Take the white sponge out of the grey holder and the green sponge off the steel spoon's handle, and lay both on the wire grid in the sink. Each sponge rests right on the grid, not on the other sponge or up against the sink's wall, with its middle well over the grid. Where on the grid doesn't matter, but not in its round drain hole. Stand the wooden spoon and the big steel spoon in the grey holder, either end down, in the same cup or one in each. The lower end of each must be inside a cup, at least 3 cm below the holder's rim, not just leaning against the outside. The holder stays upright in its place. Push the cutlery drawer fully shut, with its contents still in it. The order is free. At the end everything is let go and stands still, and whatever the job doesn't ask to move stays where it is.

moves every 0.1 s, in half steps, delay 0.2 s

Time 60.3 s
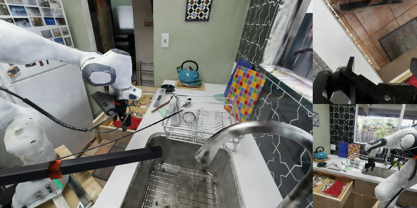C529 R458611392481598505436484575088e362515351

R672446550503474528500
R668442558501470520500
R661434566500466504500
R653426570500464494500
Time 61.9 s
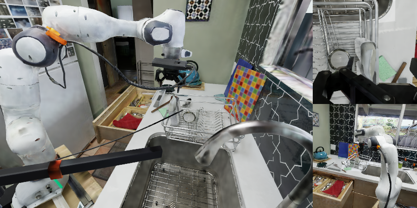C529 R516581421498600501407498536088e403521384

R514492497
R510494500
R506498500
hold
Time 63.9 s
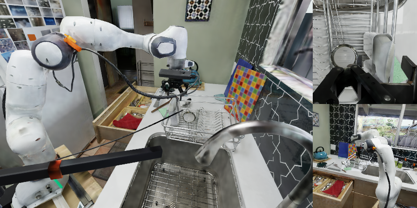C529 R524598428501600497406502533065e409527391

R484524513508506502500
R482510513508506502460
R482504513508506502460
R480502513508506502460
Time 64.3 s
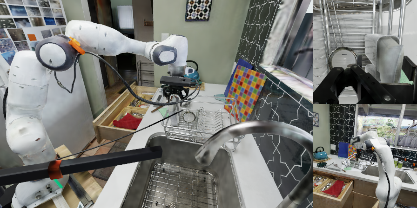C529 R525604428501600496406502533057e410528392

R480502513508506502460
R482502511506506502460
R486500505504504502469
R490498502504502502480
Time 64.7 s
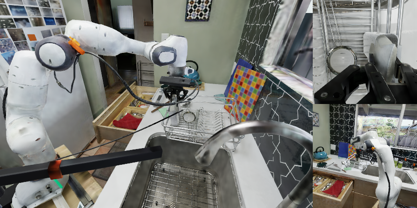C529 R524604430501600498406501535021e410527392

R496498500502502502481
R500498498500500500481
R502500498500500500481
hold
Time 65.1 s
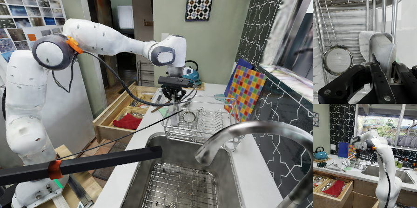C529 R522604430500600500407500536019e409526391

R504502498
hold
hold
hold
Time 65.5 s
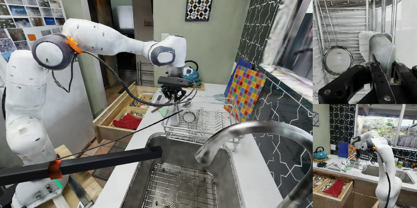C529 R522604430500600500407500536019e409526391

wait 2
R502476500
R502454500
R502418500
R498390498
R496372496
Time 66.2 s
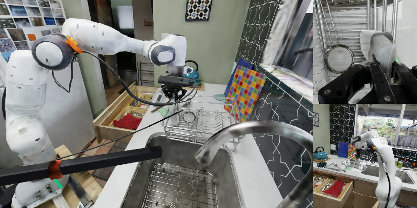C529 R523598430501600501407500536019e409526390

R498364496
R491388470496506506490
R486414444494514512490
R476464403495524520490
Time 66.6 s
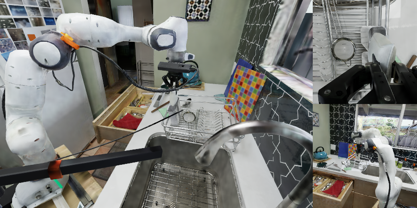C529 R522580428500600502407500537019e409526388

R467502371495532526490
R460526353495536530490
R452536348497538530490
R444538348497538532490
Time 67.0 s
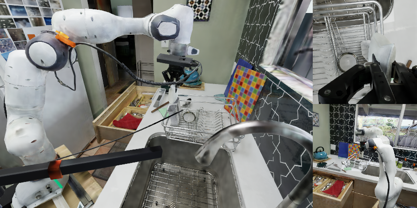C529 R519579409490599499414491550019e411525384

R438536352499540532490
R437542358501542530490
R437552364503544526490
R442582388507552518490
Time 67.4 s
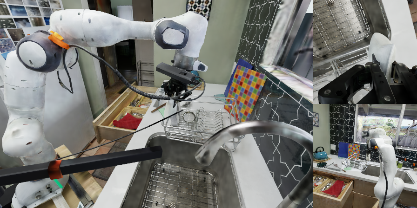C529 R514585387477597501426482565019e411524379

R445608414510558512490
R458634460514560497490
R466652493516560489490
R471658525515558481490
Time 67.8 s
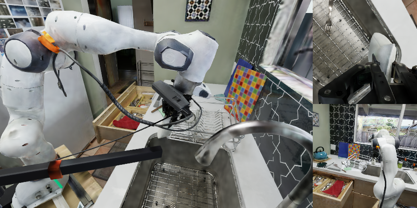C529 R509603369474596513450476583019e409522374

R472658541515556477490
R472656547517554477490
R472654547519554477490
R477654535525552485490
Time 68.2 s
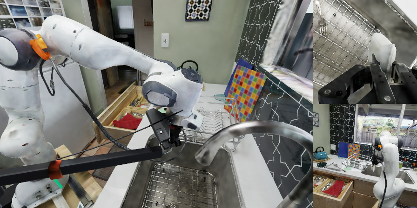C529 R509626372489597523469474592019e406520372

R483654521532550491490
R496650498538542501490
R509650478544536506490
R521640463544526512490
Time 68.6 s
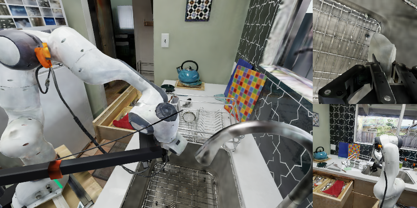C529 R506649378503591541494459591019e409523373

R527630461547516516490
R533606475534506511490
R536590487522500505490
R532574503512496502490
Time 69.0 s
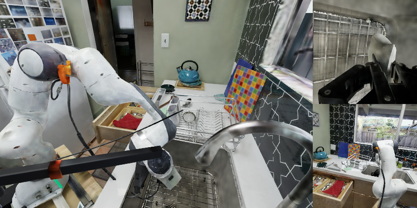C529 R505668372504581559510441580019e423532372

R527560513508494500490
R523536513506494498490
R520518507504494498490
R518504501504496498490
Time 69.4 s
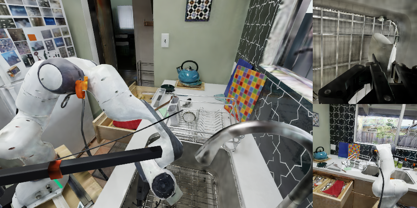C529 R507679372503579562512438578019e431540370

R516498501504496498490
R514498501504496498540
R512500502504496498540
R508502500504496498540
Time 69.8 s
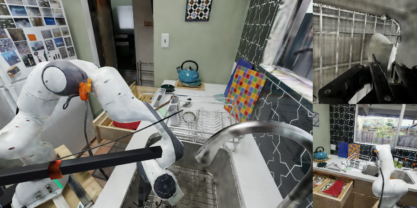C529 R508679372503578562511438578019e433541370

R506504500502498498536
R502504498502498500526
R500502500500500500517
R500498500500500500507
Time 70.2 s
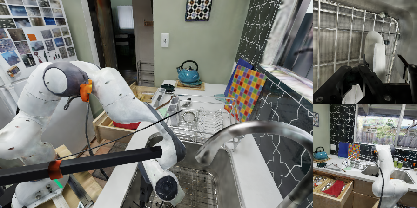C529 R509680372503577563510437577062e434542370

hold
hold
hold
hold
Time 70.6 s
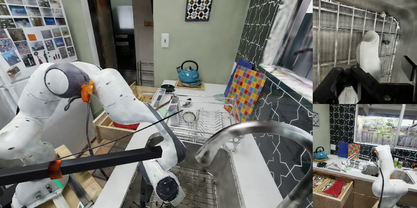C529 R509680372503577563510437577065e434543370

hold
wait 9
R495474480
R494450460
R486422452488496498500
